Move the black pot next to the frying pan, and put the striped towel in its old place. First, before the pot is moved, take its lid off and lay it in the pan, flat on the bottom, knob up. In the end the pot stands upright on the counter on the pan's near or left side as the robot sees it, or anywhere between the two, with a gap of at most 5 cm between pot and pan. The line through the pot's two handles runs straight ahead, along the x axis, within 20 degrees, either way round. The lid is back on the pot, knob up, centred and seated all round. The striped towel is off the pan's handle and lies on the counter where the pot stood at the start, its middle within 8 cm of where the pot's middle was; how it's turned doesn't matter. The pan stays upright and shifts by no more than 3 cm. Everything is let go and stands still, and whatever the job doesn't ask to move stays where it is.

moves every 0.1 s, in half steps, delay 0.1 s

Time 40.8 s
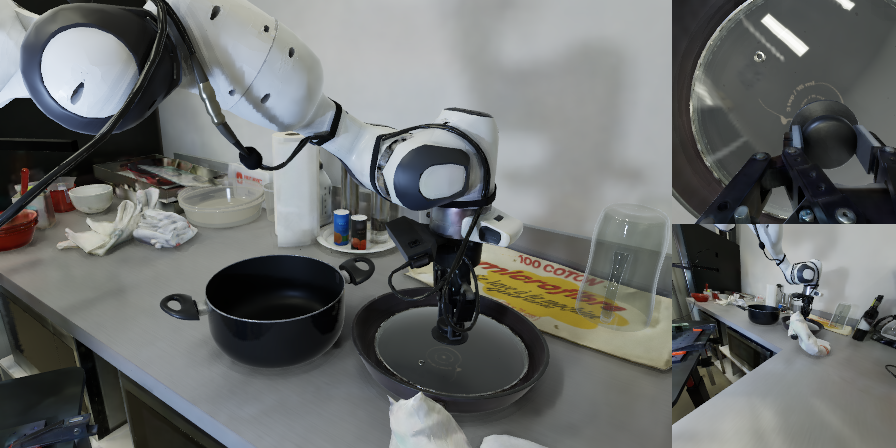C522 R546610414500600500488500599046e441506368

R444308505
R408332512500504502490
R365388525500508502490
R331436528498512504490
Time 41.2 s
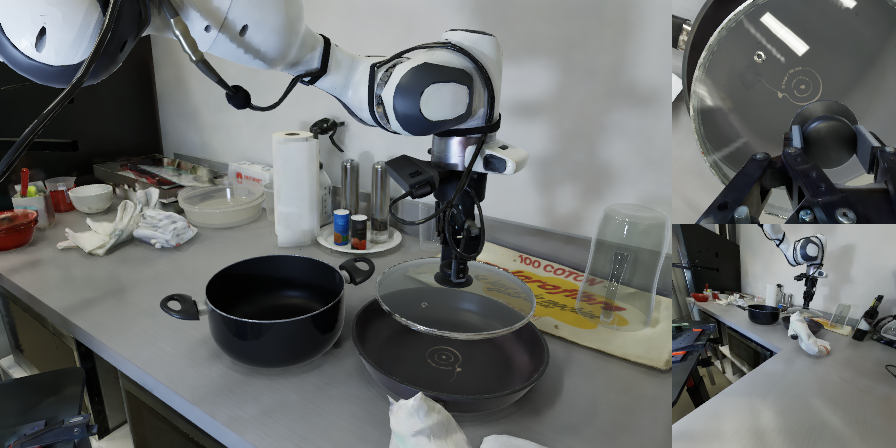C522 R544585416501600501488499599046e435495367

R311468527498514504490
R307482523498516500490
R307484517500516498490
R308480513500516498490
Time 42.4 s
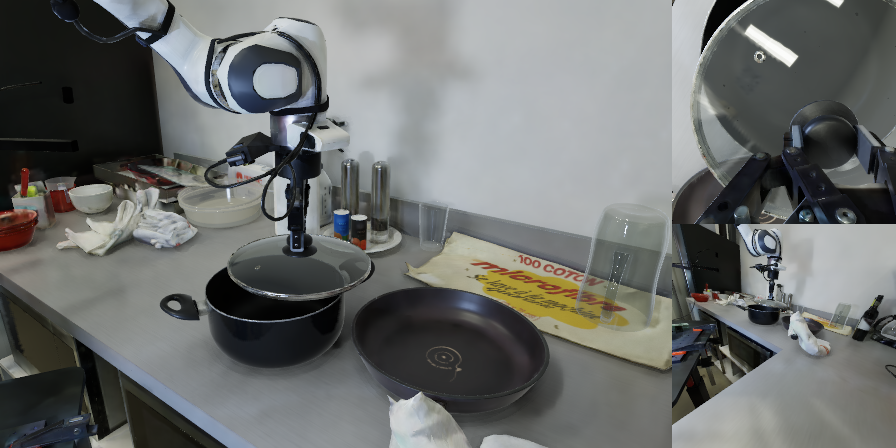C522 R482583435497600500502500600046e403467363

R441510479500508492490
R461512478500506494490
R471506477500504494490
R477498481500504494490
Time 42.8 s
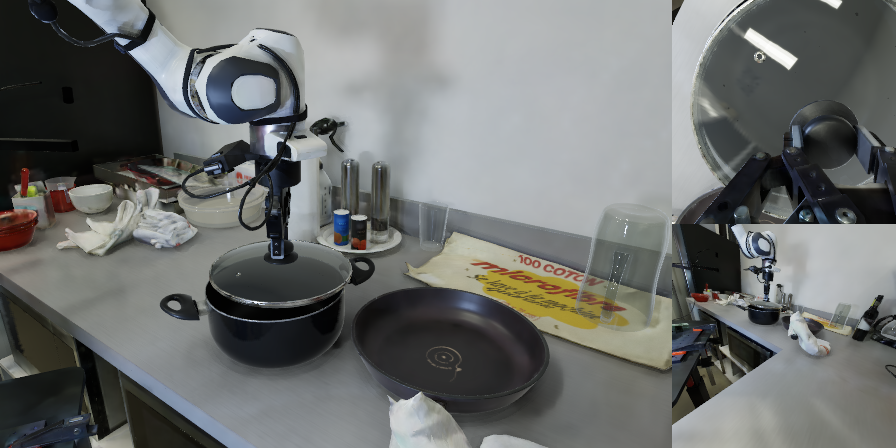C522 R475587435497600500503500600046e400465362

R479492483500504492490
R481488485500504494490
R481488485498504494490
R481486485498504494490
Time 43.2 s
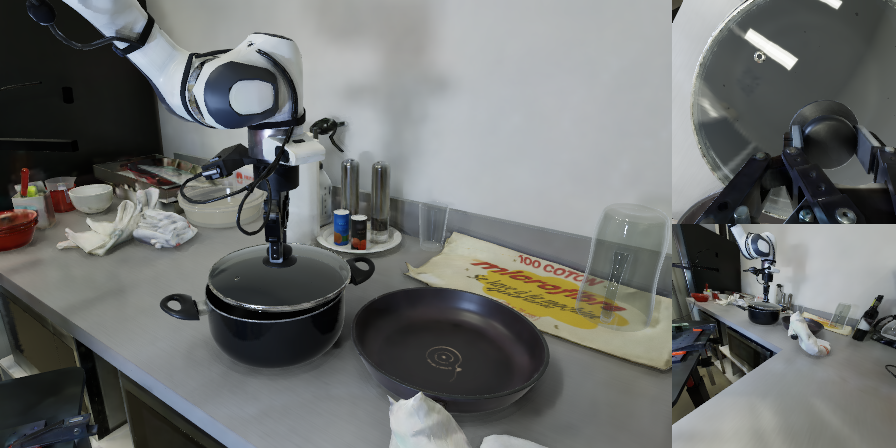C522 R475588435497600500504500600046e400465362

R481486485498504494490
R481486485500502494490
R481488485
R485490487
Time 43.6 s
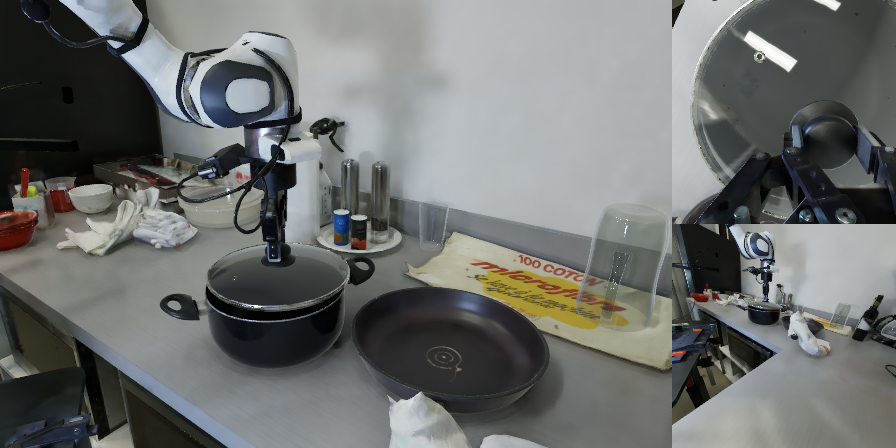C522 R474587434499600500505500600046e399465361

R492494490
hold
R504502502
R506504504
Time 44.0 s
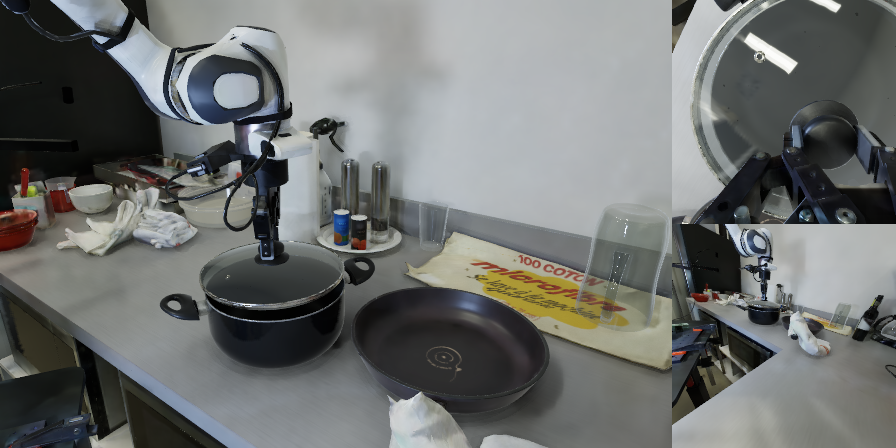C522 R472585432500600500505500600046e396463359

R506506504
R506506504
R506506504
R506506504
R506506504
R506504504
R506502504
R506500504
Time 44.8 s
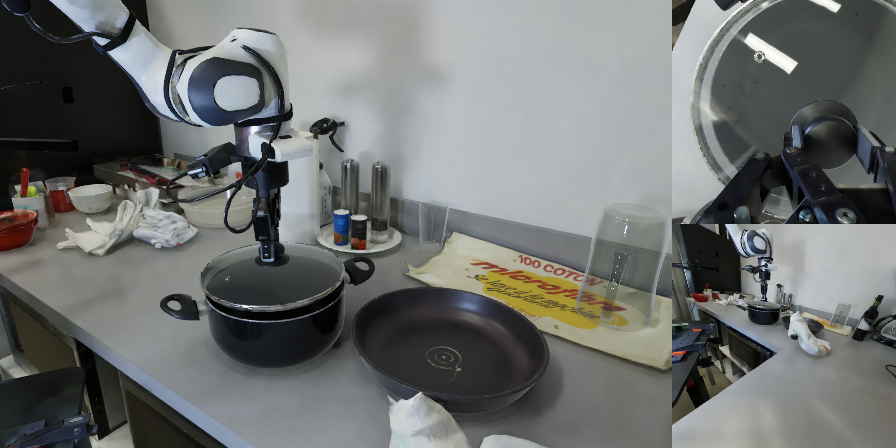C522 R472586432500600500505500600046e396463359

R504498504
R502498504
hold
hold
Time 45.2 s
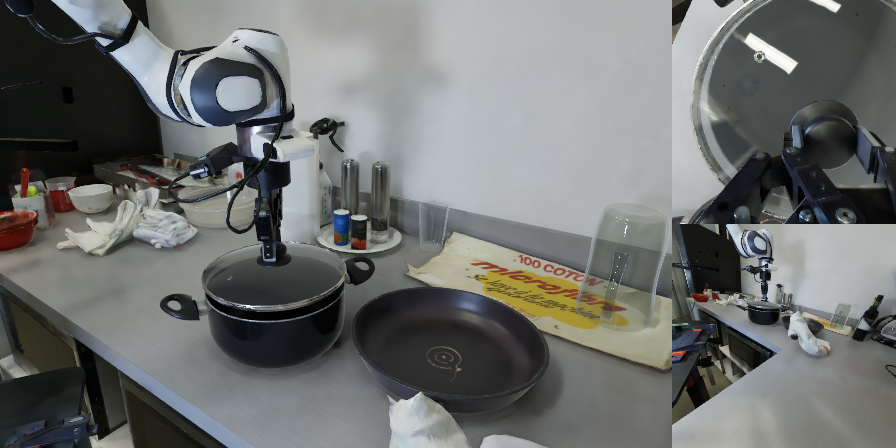C522 R473586433500600500505500600046e397464360

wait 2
R498504498
R498510500
R498520500
R498528502
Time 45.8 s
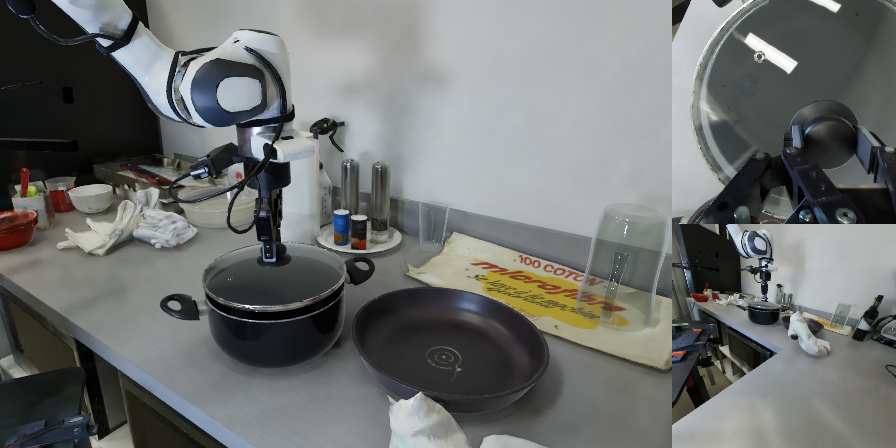C522 R472587433500600500505500600046e397464360

R500530502
R500528504
R500522504
R500514502
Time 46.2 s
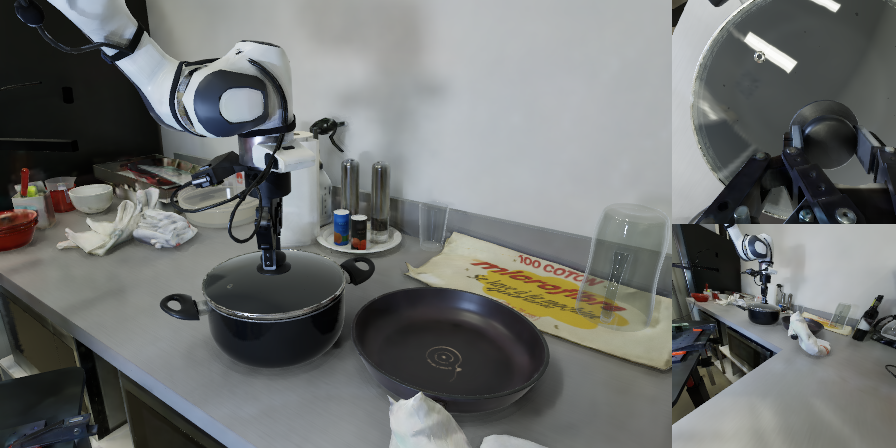C522 R472591433499600500505500600046e399465361

R500508502
hold
hold
hold
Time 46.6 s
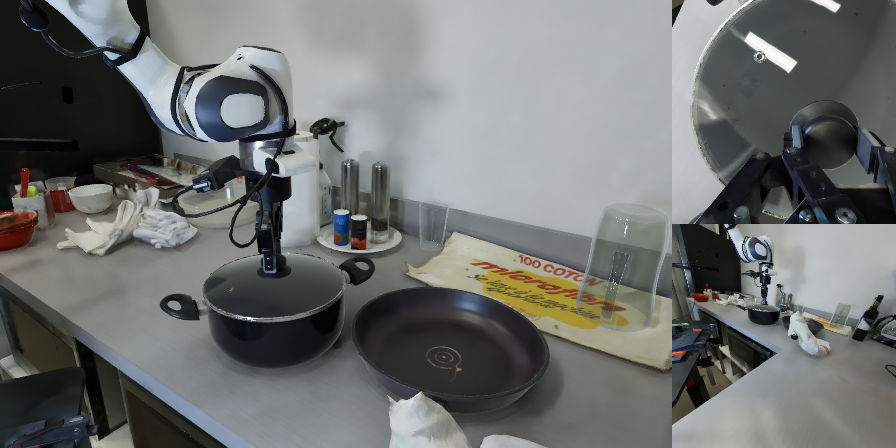C522 R472592433499600500505500600046e400465362

R500500500500502498521
R498500500500502498521
R498502500500502500521
R494502498500502500513
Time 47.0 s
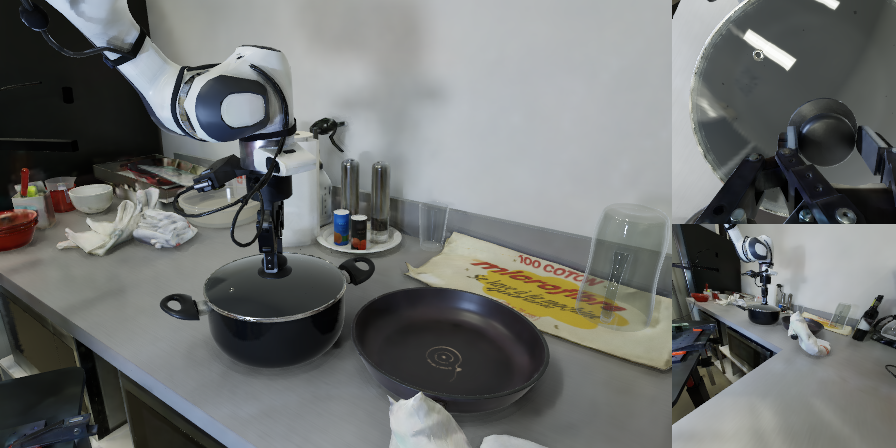C522 R473592434500600500505500600058e400465362

R492506494
R492506494
R492506494
R492506494
